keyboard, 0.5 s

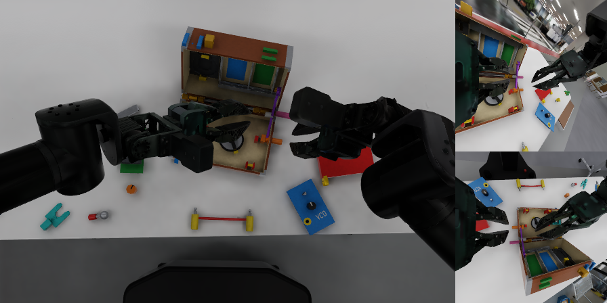R 151 765 160, -38 92 11, 26 -1 97, 18. L 49 764 203, 79 54 29, -8 55 -83, 18. Camera 843, 2 98 17, 100 -2 0

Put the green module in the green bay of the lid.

R> d30 r32 s18 i4 e15 j4 x1 L> a32 f3 s12 k5 q12 l11 z10
